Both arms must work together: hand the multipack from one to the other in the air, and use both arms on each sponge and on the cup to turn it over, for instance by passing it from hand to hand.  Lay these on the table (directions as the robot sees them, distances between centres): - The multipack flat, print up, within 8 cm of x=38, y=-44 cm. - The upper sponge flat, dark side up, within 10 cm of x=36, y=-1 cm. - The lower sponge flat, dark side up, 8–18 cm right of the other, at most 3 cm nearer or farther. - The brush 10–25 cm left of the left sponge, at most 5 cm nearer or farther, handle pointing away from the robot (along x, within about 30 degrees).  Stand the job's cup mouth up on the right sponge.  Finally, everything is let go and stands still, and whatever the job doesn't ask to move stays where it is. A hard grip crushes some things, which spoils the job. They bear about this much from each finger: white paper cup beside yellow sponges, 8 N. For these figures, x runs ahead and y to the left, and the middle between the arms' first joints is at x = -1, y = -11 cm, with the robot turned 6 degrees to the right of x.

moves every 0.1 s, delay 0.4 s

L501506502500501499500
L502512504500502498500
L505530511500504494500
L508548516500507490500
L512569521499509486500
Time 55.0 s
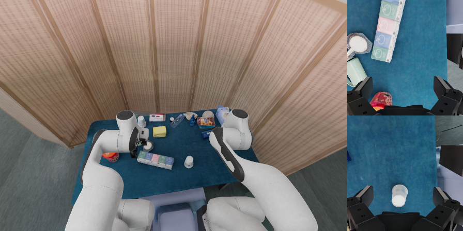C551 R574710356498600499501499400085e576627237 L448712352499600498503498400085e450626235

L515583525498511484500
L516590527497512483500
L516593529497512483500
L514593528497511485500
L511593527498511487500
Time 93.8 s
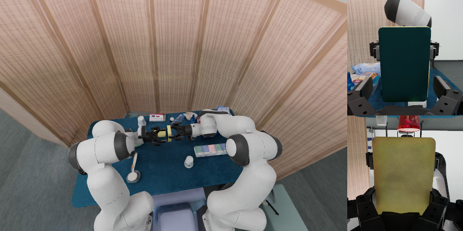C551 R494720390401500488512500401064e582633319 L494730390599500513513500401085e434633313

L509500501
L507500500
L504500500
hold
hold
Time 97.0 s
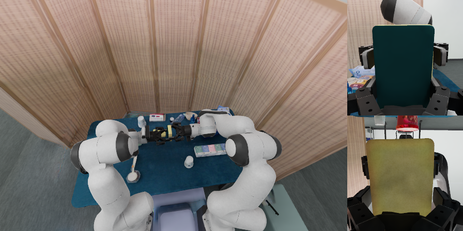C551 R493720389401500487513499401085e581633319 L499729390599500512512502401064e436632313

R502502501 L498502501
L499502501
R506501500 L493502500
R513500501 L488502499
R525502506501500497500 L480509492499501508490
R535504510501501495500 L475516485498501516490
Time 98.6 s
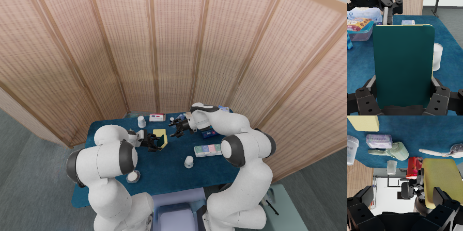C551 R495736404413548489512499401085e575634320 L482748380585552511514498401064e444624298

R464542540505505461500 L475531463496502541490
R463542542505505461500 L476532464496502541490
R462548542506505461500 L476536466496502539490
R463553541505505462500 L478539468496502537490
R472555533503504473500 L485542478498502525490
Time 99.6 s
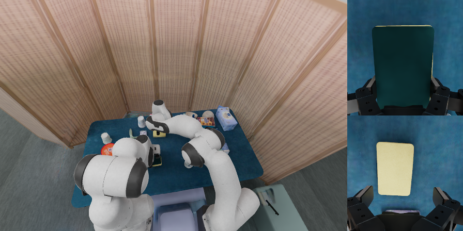C551 R472768424495600499509499400085e537659332 L464773357504600500513499401064e454621289

R494498504 L505516505
R493495503 L505509506
R494493502 L504504506
R494493502 L503502506
R495493501 L503502505
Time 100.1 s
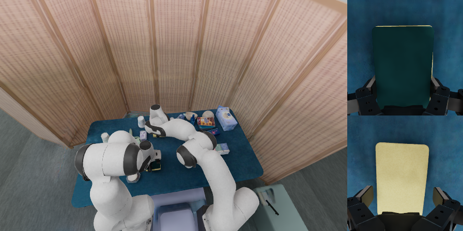C551 R472782427500600499509499400085e533671336 L462785354500600500514500401064e447625302

R495493501 L503502504
R495494500 L503502504
R497495499 L502502502
R499497499 L501502501
R501499499 L501502500
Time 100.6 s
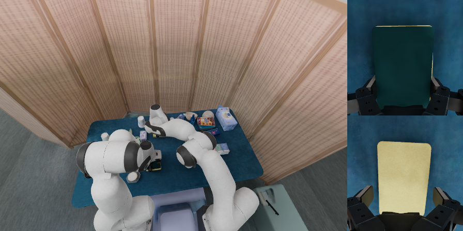C551 R472782428500600499508499400085e532672336 L463786355500600500514500401064e447626304

R502499499
R502499499
R502499499
hold
hold
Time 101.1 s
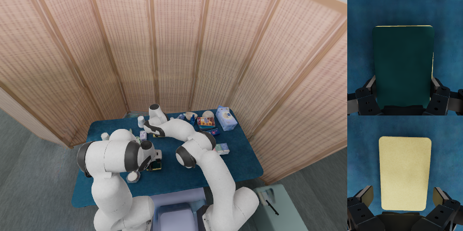C551 R470781428500600500506500400085e532672336 L463786356500600500512500401064e447627305

hold
R500503499 L501501499499500499521
R501506499 L501501499499500499520
R501510499 L501501499499500499520
R501513499 L501501499500500500514
R500515500 L500499500500500500505
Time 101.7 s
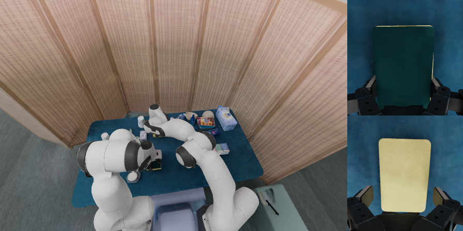C551 R471781428500600500506500400085e532672336 L463786356500600500512500401065e447627305

R500513501 L499498501
R499513502 L499497501
R498513503 L499498500
R498513504 L499498500
R497511504 L499498499
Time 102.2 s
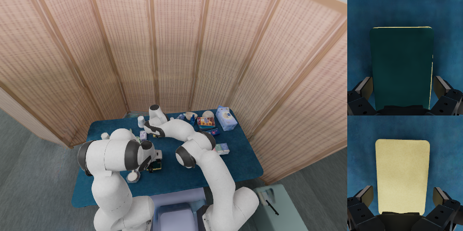C551 R471783427501600499506499400085e532673336 L464787355500600499512499401085e447627306

R496508505 L499498499
R496506506 L499498499
R496505507502500502500 L499498499
R496505507502500502500 L499498499
R496505506 L499498499
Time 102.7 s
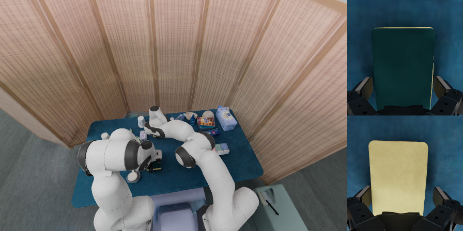C551 R472785426502600498506498400085e531674337 L464787356500600500513500401085e447627306

R496505505 L499498499
R497504504 L499499498
R498502502 L499500498
L499500497
L499500498
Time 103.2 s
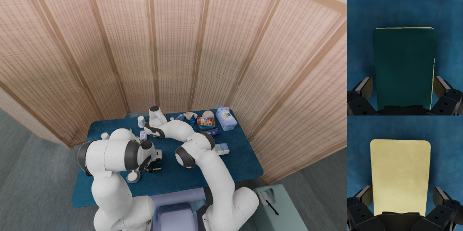C551 R471786427501600499506499400085e531675337 L464787356500600500513500401085e447627306

hold
hold
hold
hold
R501500499500500500460
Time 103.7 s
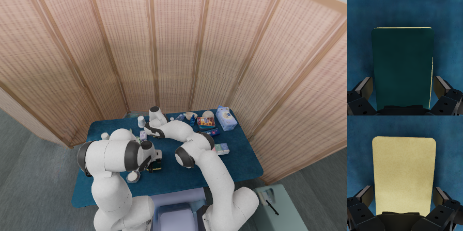C551 R471787428500600500506500400085e531676337 L464787355500600500512500401085e447627306

R501500499500500500460
R501500499500500500460
R501500499500500500460
R501500499499500500460
R501500498499500500460
R501500498499500500460
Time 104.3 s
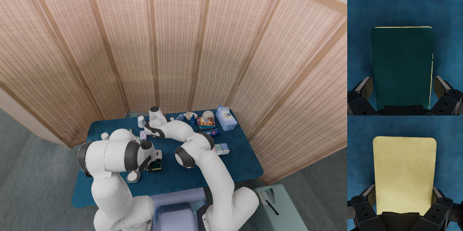C551 R471787428500600500506500400069e531676337 L463787355500600500512500401085e447627306

R501500498499500500460
hold
hold
hold
hold
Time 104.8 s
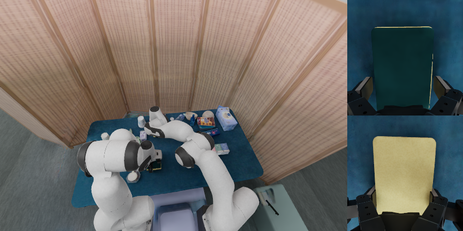C551 R471787428500600500506500400064e531675337 L463787355500600500512500401085e447627305

R501494498
R501488498
R501470498 L500494501
R501452498 L500488501
R506433489499500509490 L500473501500500499500
R512421480498499518490 L500459501501500497500
R522428467496498528490 L504453507503500487500
R532439459496498534490 L507452512505501478500e531484444
R538451453497498537490 L512454518507501469500e522489456
R541460449498498537490 L519454525509501460500e511493469
R541464449499498536490 L526452533510501454500e499496483
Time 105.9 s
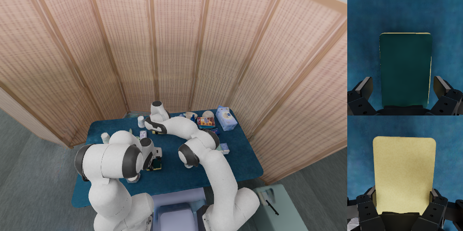C551 R470771428490599499505499400064e537665335 L465781357504600498514498401085e448624299

R539465450500498536490 L531450541512501450500
R538465453500498536490 L529450545513501450500
R536465454500499536490 L522455544512500454500
R534464455499498536490 L515463538509499459500
R532462456499498537490 L513471534506499461500
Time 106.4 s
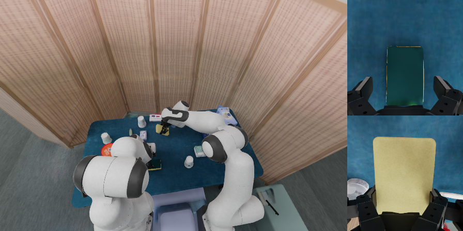C551 R478754417446584492507495400064e559644330 L467770358528596499514495401085e455621286

R531462458499499538490 L513476532505499461500
R529462459499499538490 L513479531504499461500
R524465463499500535490 L514480532503499461500
R518468467499500532490 L516482532503500461500
R506477477500501523490 L521486531502500465500
